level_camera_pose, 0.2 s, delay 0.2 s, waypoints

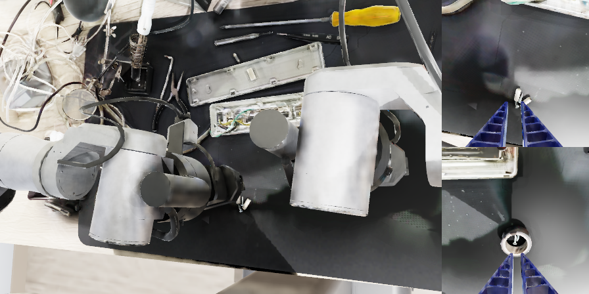R -37 645 28, 0 100 0, 100 0 4, 11. L -260 654 -2, 0 100 0, 97 -1 25, 18. Camera 696, -38 92 11, 92 38 0
R491661257500600500600500504011 L435663250500600500597499525018

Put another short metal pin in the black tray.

R491661257500600500600500503012 L437664249501600500597499525017
